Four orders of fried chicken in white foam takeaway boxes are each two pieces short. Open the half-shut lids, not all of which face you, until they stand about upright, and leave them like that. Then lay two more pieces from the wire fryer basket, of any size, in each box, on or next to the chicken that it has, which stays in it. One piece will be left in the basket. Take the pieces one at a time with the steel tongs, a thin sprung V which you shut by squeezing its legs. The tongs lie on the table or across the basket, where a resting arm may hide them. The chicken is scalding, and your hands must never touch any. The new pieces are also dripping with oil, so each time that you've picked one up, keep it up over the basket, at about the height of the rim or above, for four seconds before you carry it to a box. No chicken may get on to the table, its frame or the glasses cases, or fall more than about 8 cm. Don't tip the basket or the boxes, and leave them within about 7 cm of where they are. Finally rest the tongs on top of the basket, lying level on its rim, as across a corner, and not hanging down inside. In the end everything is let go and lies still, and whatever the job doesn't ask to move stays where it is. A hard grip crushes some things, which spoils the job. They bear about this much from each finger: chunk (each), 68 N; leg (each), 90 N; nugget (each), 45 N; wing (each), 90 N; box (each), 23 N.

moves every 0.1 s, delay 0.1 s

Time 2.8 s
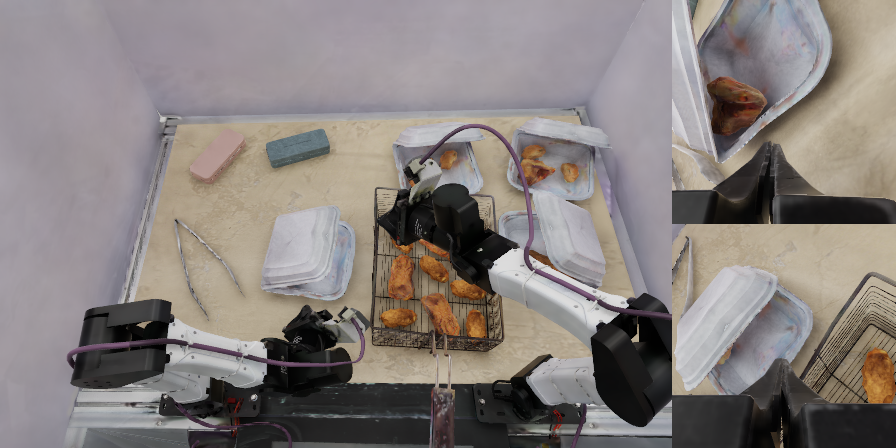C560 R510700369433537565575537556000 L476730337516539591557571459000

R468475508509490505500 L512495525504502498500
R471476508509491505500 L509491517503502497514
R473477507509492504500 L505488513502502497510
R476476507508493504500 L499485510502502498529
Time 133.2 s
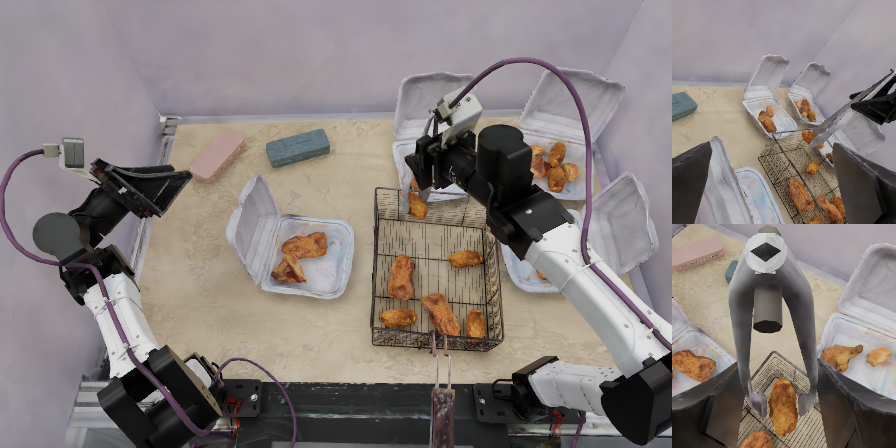C560 R529664382449526582585501553050 L429652367561487579560443444087

hold
R504498508
R509496516
R516495528
R519489534503498500490
R516479533505496500490
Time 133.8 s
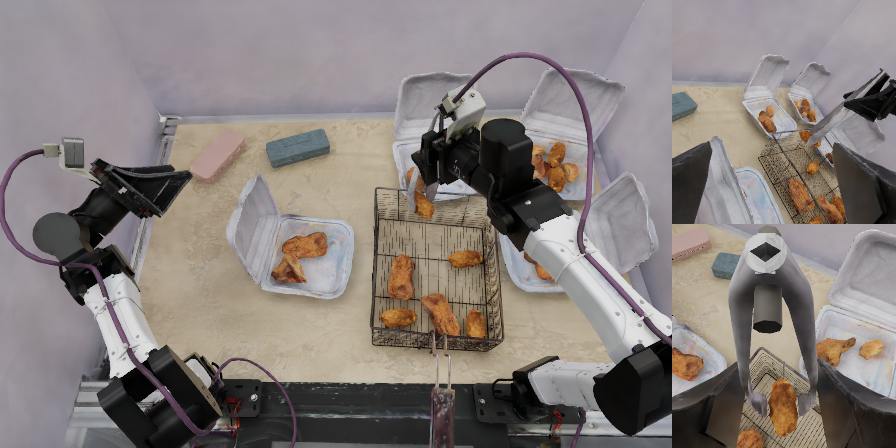C560 R534668387452530583587502550050 L429652367561487579560443444087

R514476533507495500490
R512477533507494500490
R513481534507494500490
R516489535506494500490
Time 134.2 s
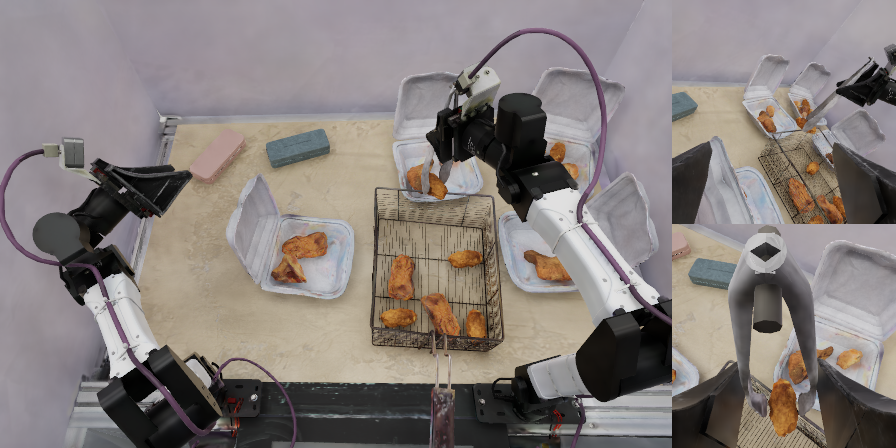C560 R542669400453530583587501550050 L429652367561487579560443444087

R516493534506494500490
R515495533507494500490
R513499530507494500490
R512503527507494500490
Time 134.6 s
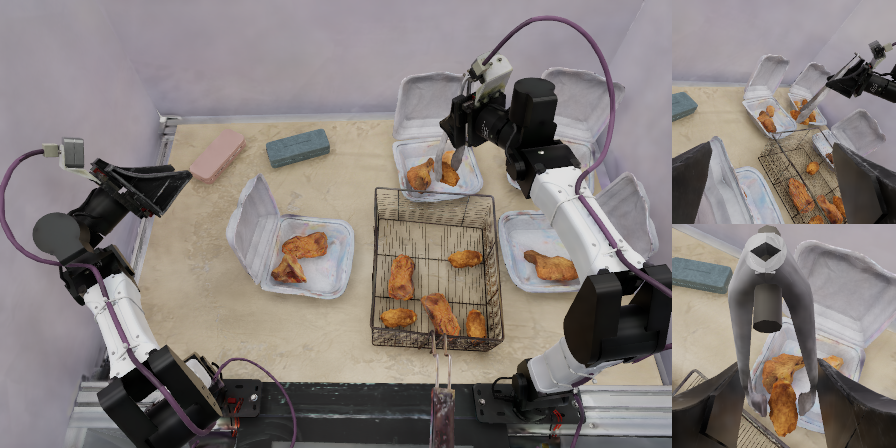C560 R550675411452531582586500550050 L429652367561487579560443444087

R511505525507494500490
R509511521507495500490
R507518518506495500490
R503518513505496500490
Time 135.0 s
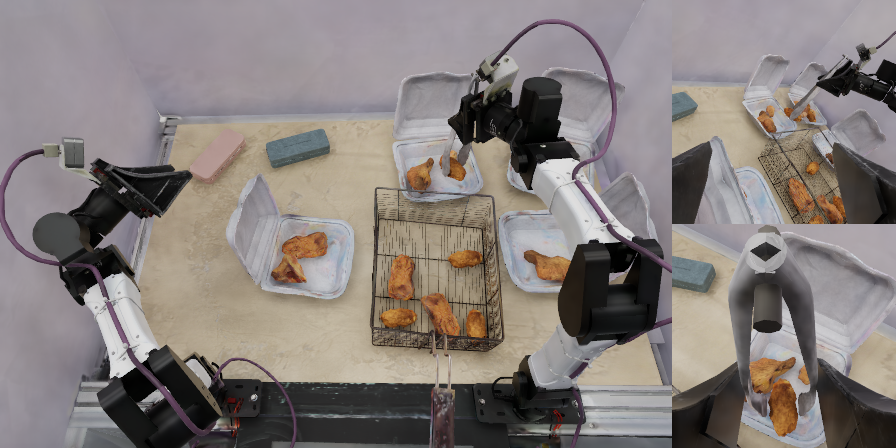C560 R555682418451529582586499551050 L429652367561487579560443444087

R499525507504496500490
R496529503503496501490
R495527500504496501490
R496524501504497501490
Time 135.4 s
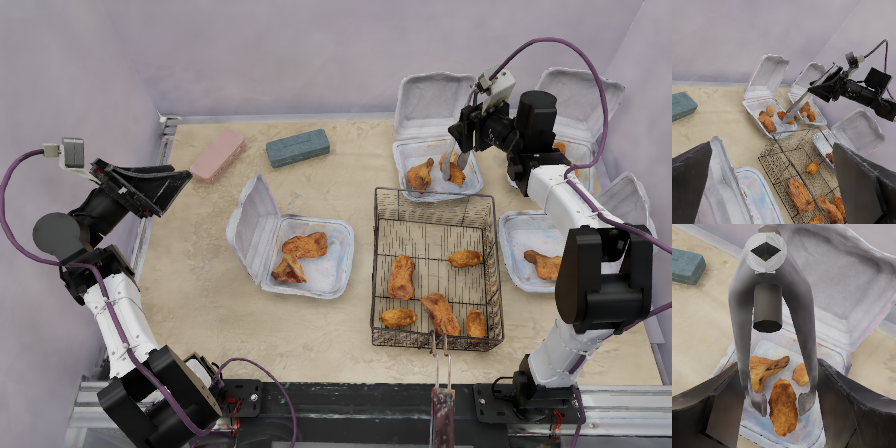C560 R556693420450529581585499553050 L429652367561487579560443444087

R496515502504498501490
R497507502504498501490
R497501501503498500490
R497498500502498500490
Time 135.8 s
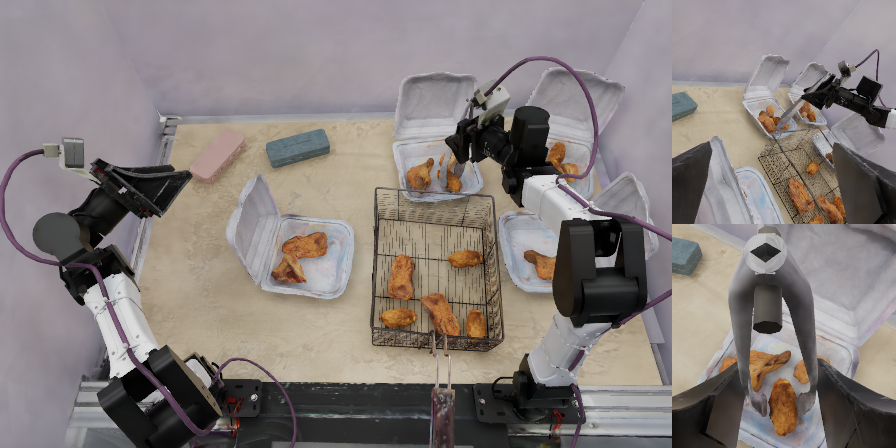C560 R556699420449527582585498553050 L429652367561487579560443444087

R497497500502498500514
R497498500501498501512
R497499499501498501511
R497500498
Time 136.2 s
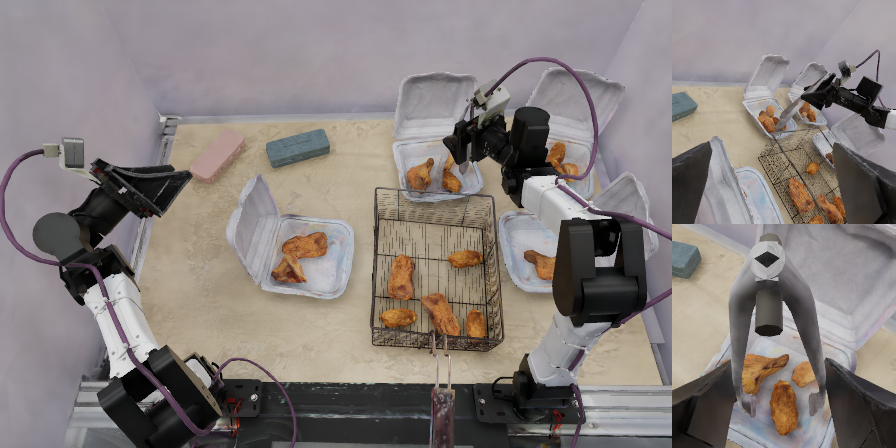C560 R555698420449526582585497553064 L429652367561487579560443444087

R497502498
R498502499
R499490499
R499480500
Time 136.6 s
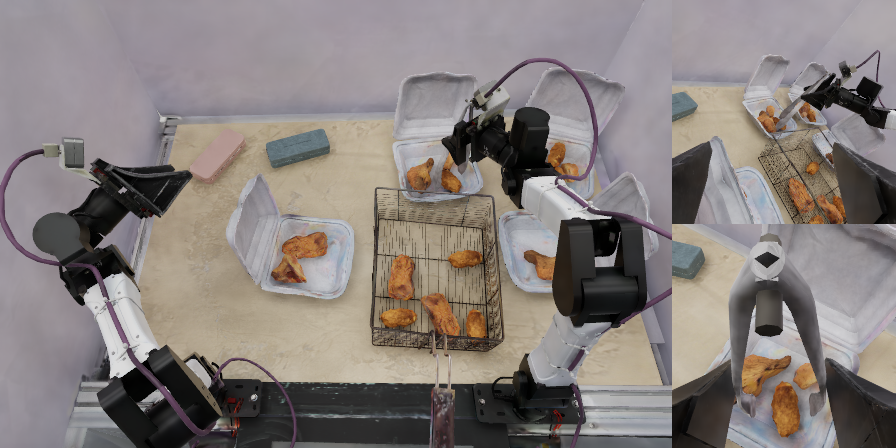C560 R555698420448525582584497554064 L429652367561487579560443444087

R500462500
R500444500
R498431495502503500500
R497429487502506501500
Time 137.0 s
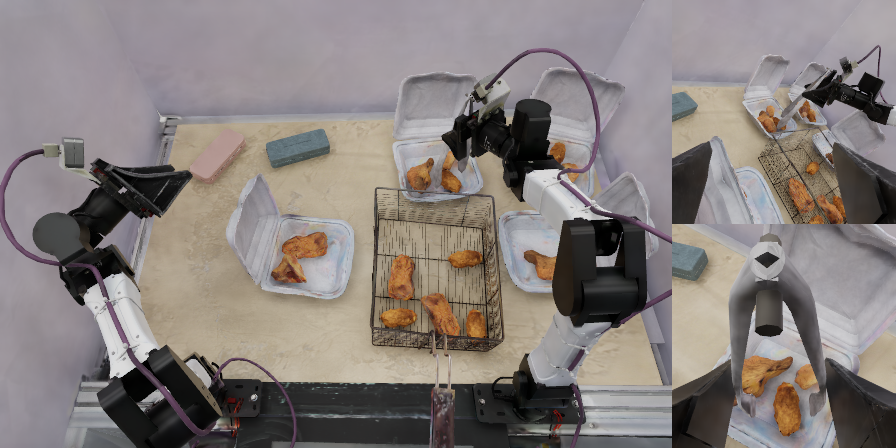C560 R555691421448527581584498555064 L429652367561487579560443444087

R492430470501513501500
R489430459500519502500
R484440452500520503500
R486451450500521503500
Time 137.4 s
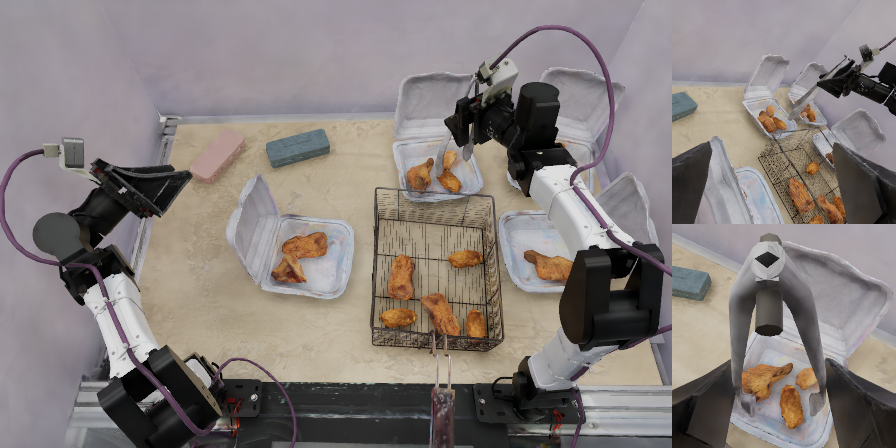C560 R550673412455525586588497547064 L429652367561487579560443444087

R494468453498522503500
R503490467495520502500
R504501467493520502500
R504503463493520502500
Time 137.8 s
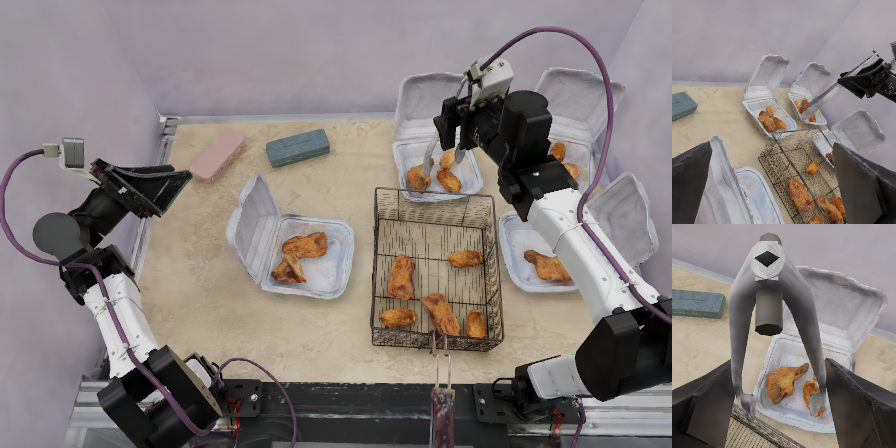C560 R545664401466522592594498535064 L429652367561487579560443444087

R501500454494521502500
R500493460497517502500
R503489461498518502500
R506494461498520502500
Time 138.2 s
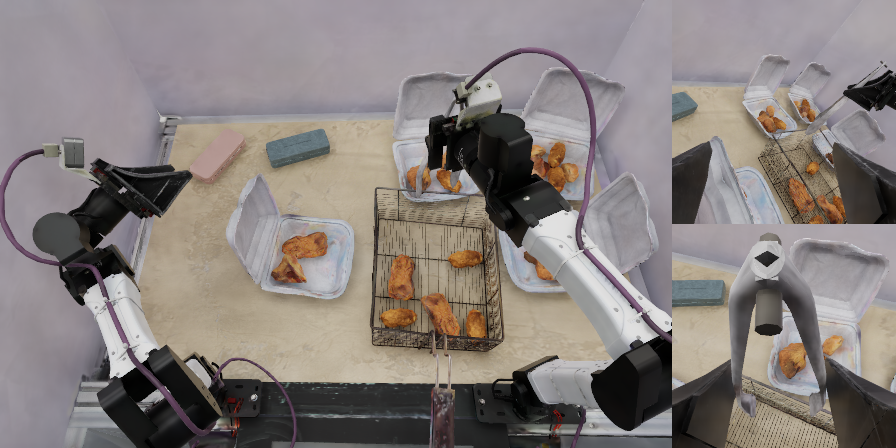C560 R541664391475525593597500526064 L429652367561487579560443444087

R504500455496522501500
R500501449496521501500
R504500449497523501500
R512501462497522501500
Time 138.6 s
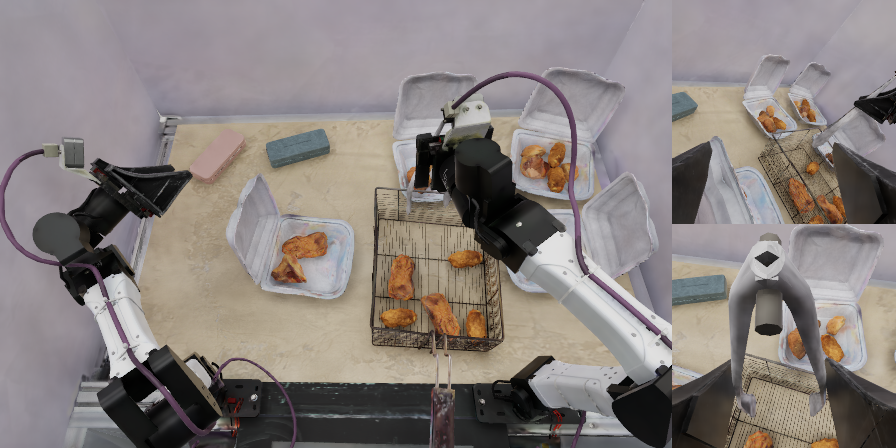C560 R536663379485527595599501515064 L429652367561487579560443444087

R514504466498522500500
R514505467498522500500
R509508467499522500500
R504511467499520500500
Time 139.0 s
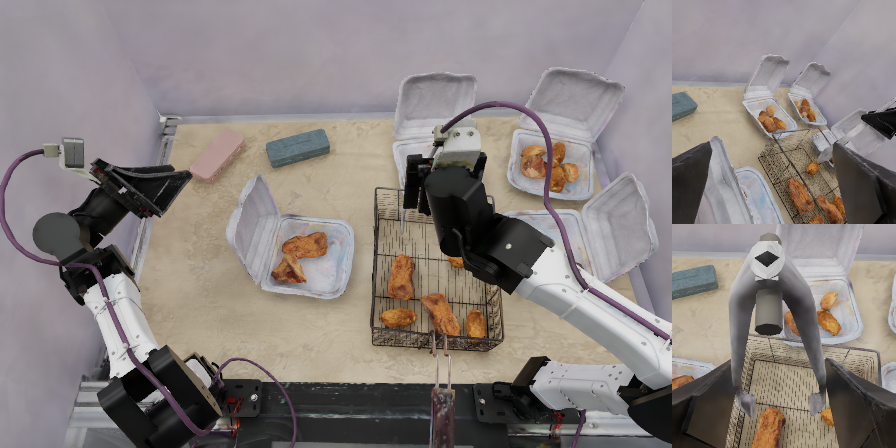C560 R532666367498530596600502502064 L429652367561487579560443444087

R506516479499518500500
R507520489499515499500
R506525496500512499500
R505530498500510499500
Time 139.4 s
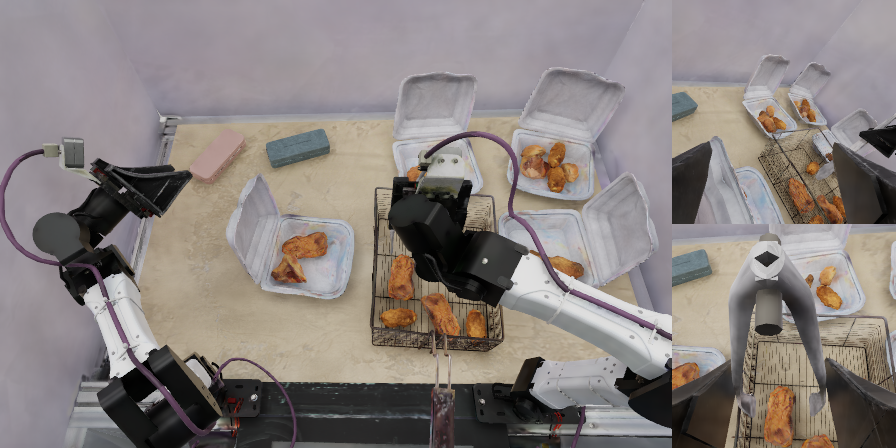C560 R530672362506532595600504492064 L429652367561487579560443444087

R503530497500507498500
R501526499500506498500
R501517499502506500500
R502514500502505500500
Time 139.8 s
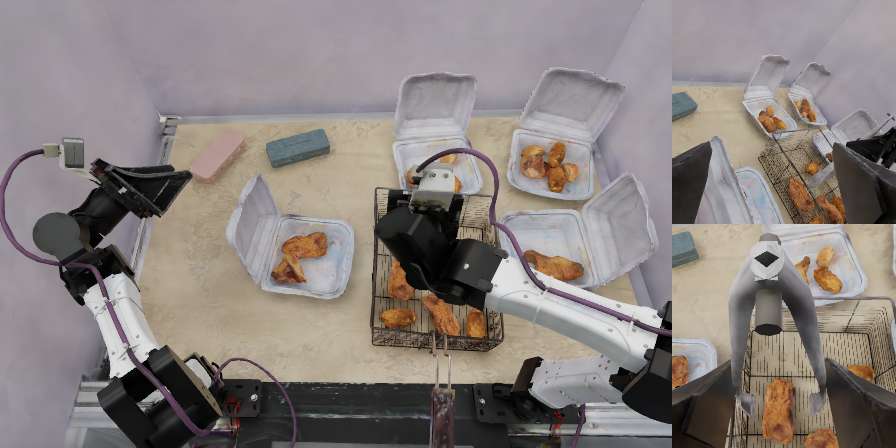C560 R528682362508535593599502490064 L429652367561487579560443444087

R503513499502505499500
R504510499502505499500
R504506499502505499500
R504505499502504498500
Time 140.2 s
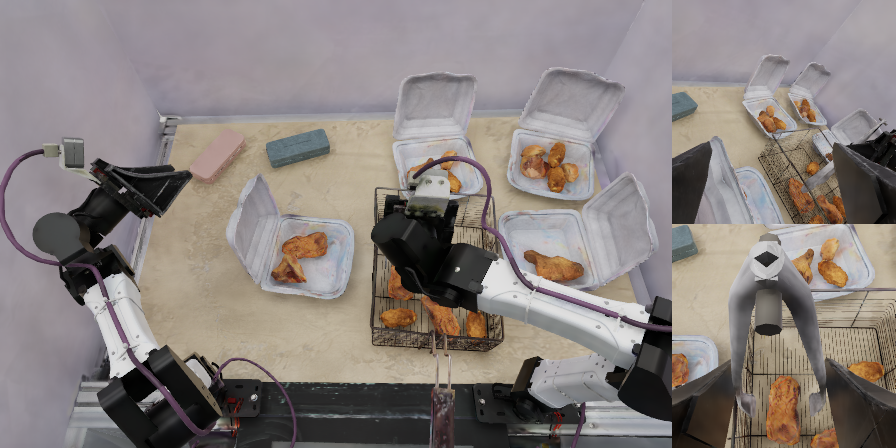C560 R527687363509536593599504489064 L429652367561487579560443444087

R505505498502504498500
R505507498502504497500
R505509498501504497500
R505506498501504497500
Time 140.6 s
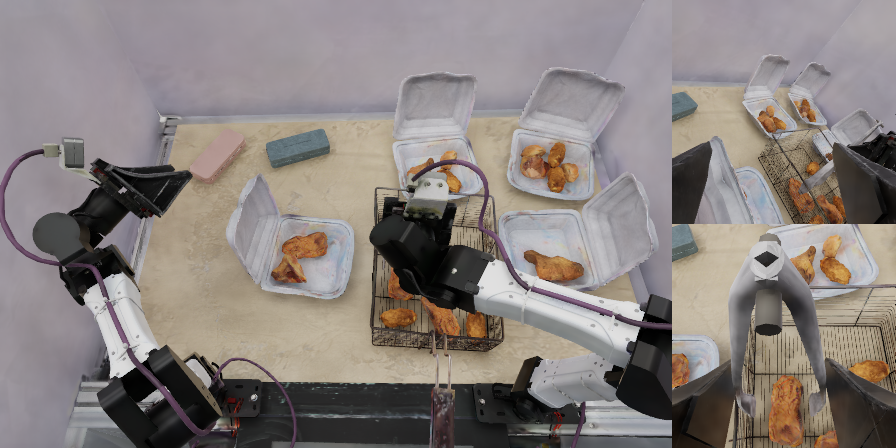C560 R527689363509536593599504489064 L429652367561487579560443444087

R506503498501504498500
R507500497502504498500
R507499497502504498500
R507500497502504497500
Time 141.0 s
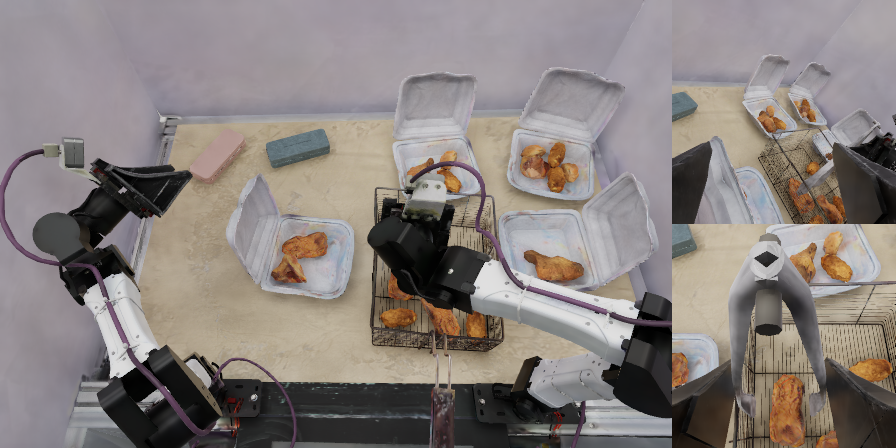C560 R527690363509536593599504489064 L429652367561487579560443444087

R507499497502504497500
R507499497502503497500
R507500498501503497500
R507501499500502497500
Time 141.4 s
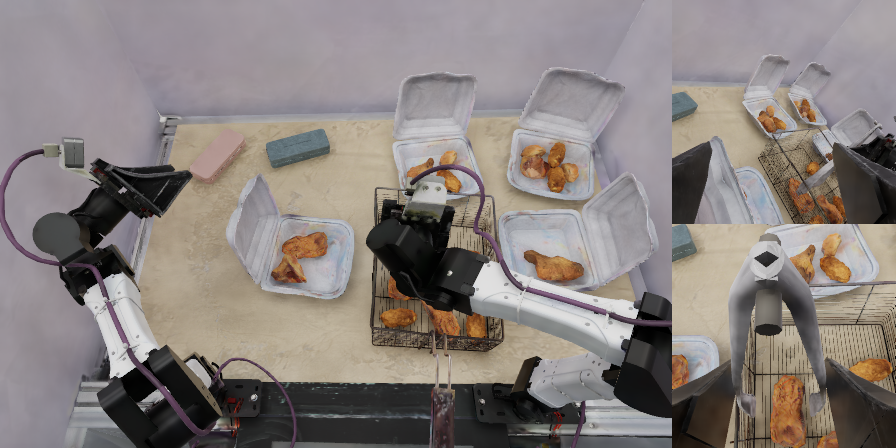C560 R527690362511535593599504487064 L429652367561487579560443444087

R505499499
R503500499
hold
hold
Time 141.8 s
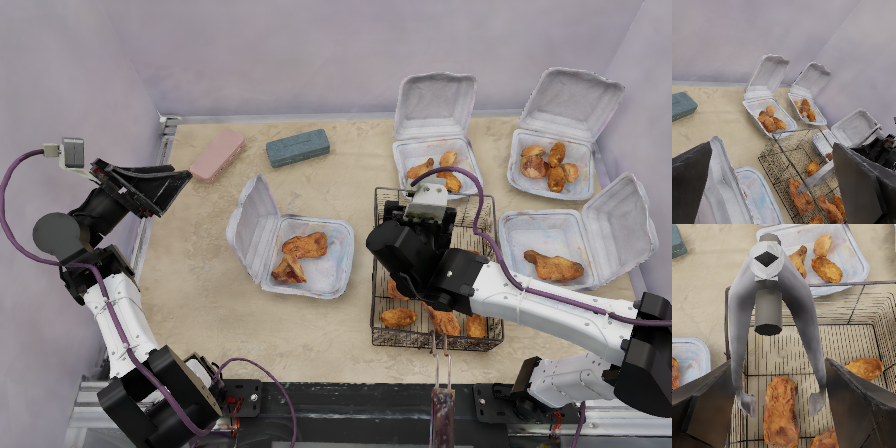C560 R528690362513535593599502486064 L429652367561487579560443444087

hold
R499498500
R499498500
R499498500
R499498500
R499498500
R499498500
R499498500
R499498500
R499498500
R499498500
R499498500
R499498500
R498503500501501502500
R496509500501501503500
R496515500501501502500
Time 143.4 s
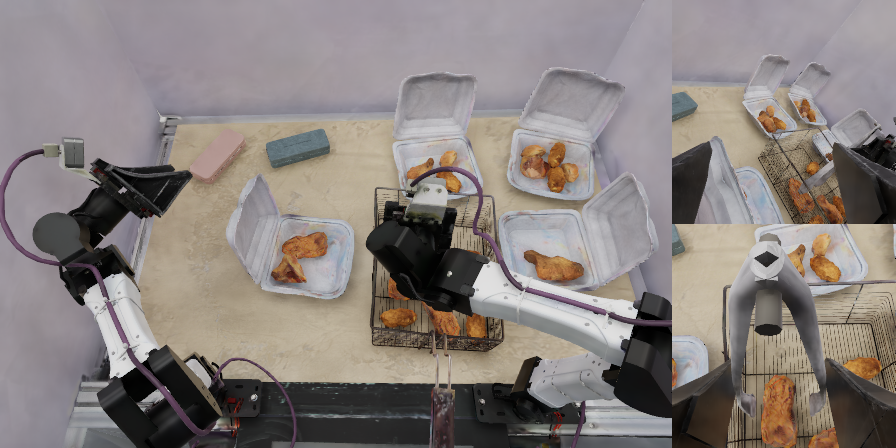C560 R528690362513535593599501486064 L429652367561487579560443444087

R497519500
R498522500
R498520500
R497518501
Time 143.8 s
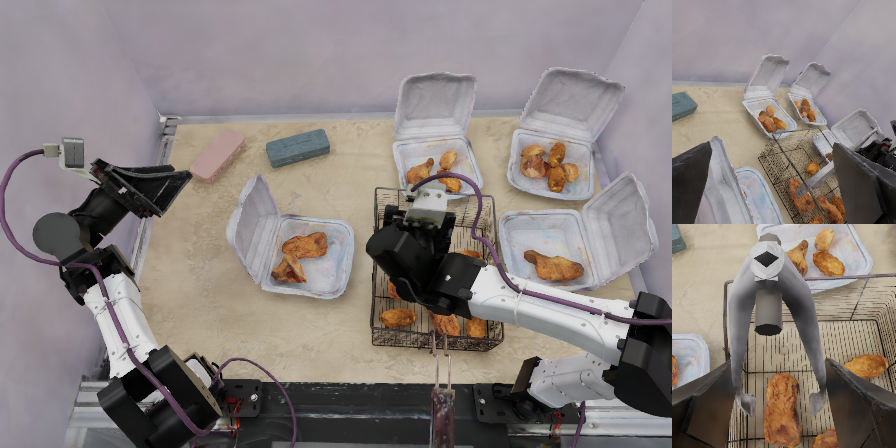C560 R528693362512535593599503486064 L429652367561487579560443444087

R497518501
R498520501
R498519501
R499517501
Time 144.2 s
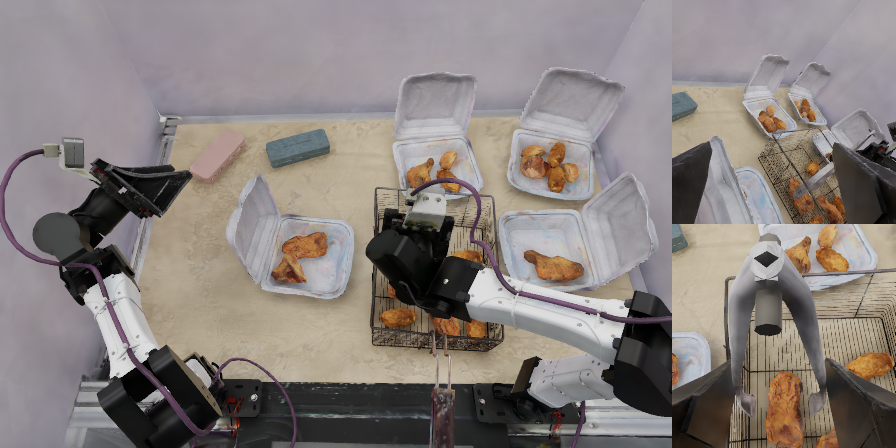C560 R528695362512534593599504486064 L429652367561487579560443444087

R499515501
R500514501
R500513500
R500512500
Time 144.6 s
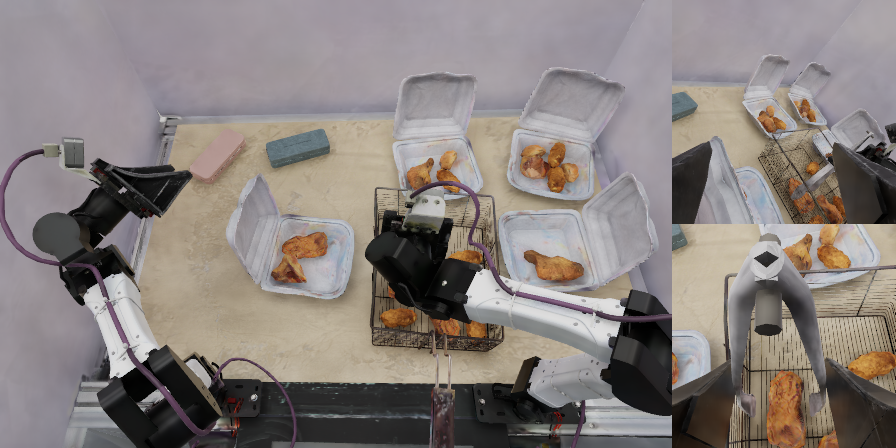C560 R527697362512534593599504486064 L429652367561487579560443444087

R500512500
R500512501
R501512501
R501511501
R501506500
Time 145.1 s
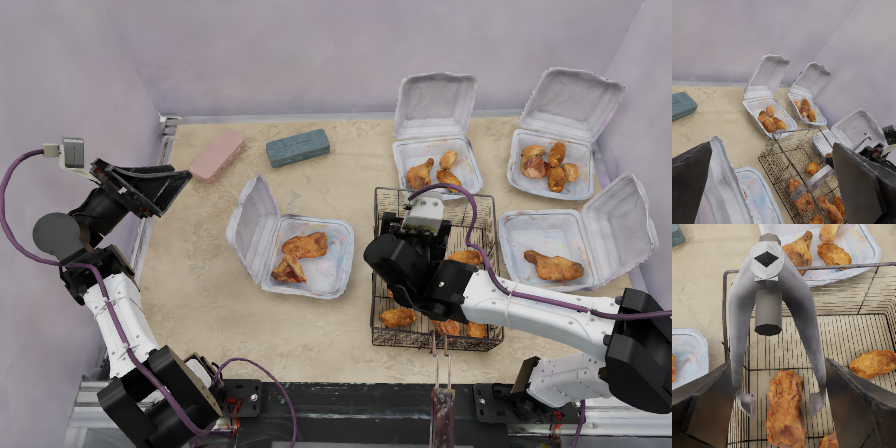C560 R527700362512535593599503486064 L429652367561487579560443444087

hold
hold
hold
hold
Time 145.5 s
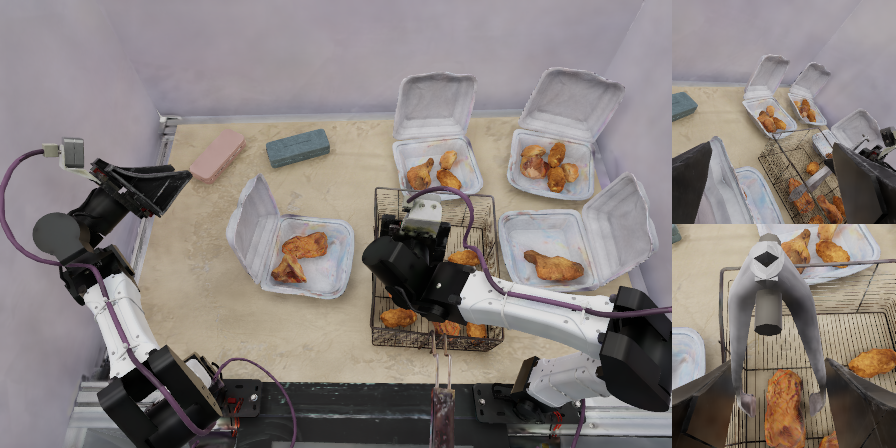C560 R527700362513534593599503485064 L429652367561487579560443444087

hold
hold
R500500500500500500462
R500500500500500500462
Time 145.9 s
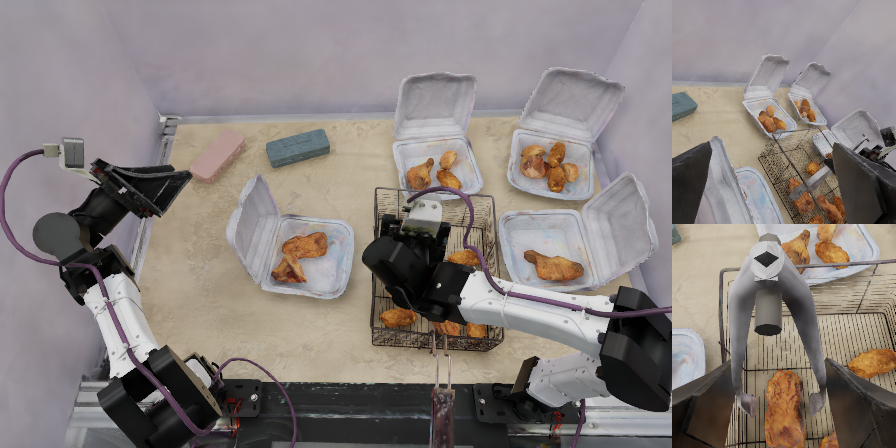C560 R527700362513534593599503485055 L429652367561487579560443444087

R500500500500500500471
R500500500500500500475
R500500500500500500475
R500500500500500500475
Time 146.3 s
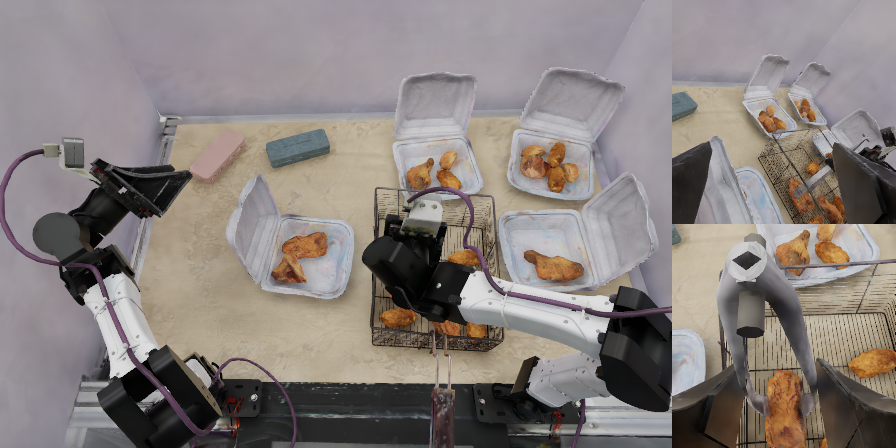C560 R527700362513534593599503485051 L429652367561487579560443444087

R501492500
R502484500
R504471501500501500490
R506458501
R508441502
R511429504503501502490
R516425504503501502490
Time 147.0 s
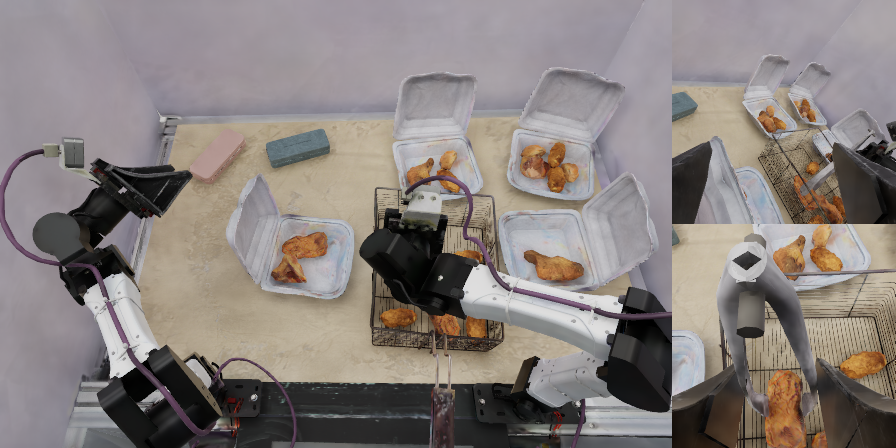C560 R527690362514535593599501485051 L429652367561487579560443444087

R521426505
R524436504
R523445503
R519458500
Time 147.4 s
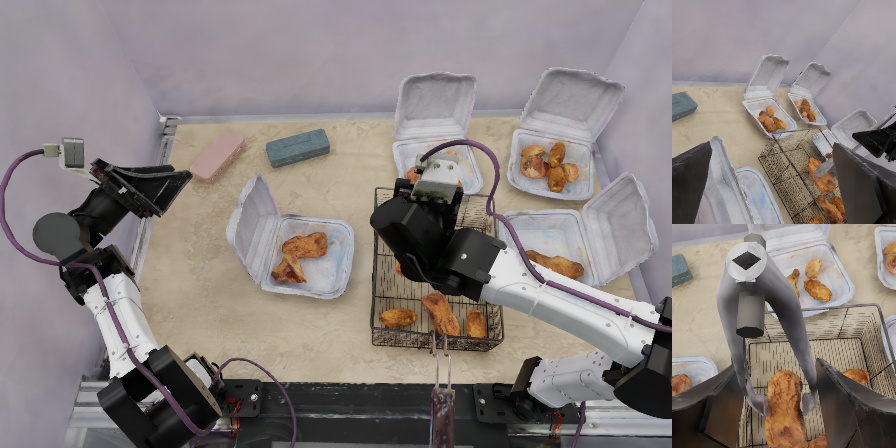C560 R532673364516532593598503482051 L429652367561487579560443444087

R515465499
R510473499
R507478499500498502490
R505481499501498503490
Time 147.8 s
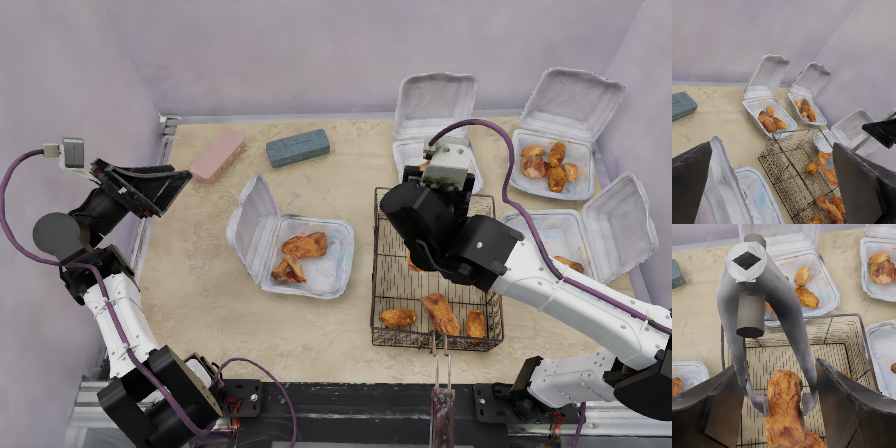C560 R534668364517534593598500482051 L429652367561487579560443444087

R504482499502498504490
R504481500502498504490
R504481500502498505490
R503481500502499505490
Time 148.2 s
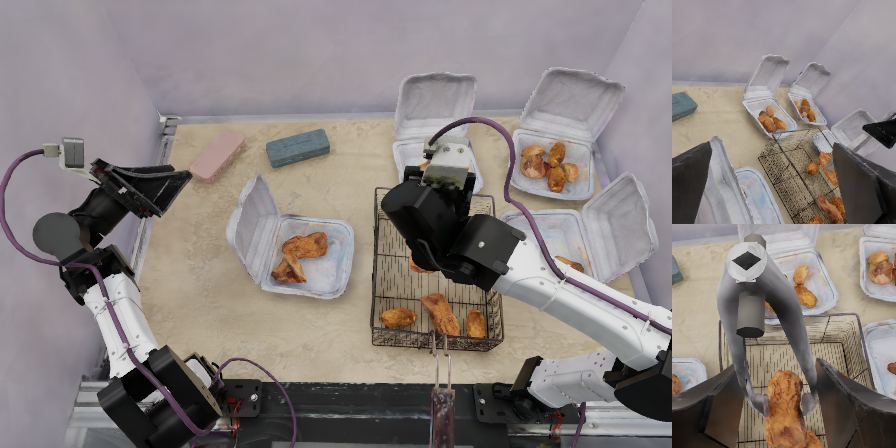C560 R535668364516534592599499483051 L429652367561487579560443444087

R502485500502499504490
R500493500
hold
R498504501
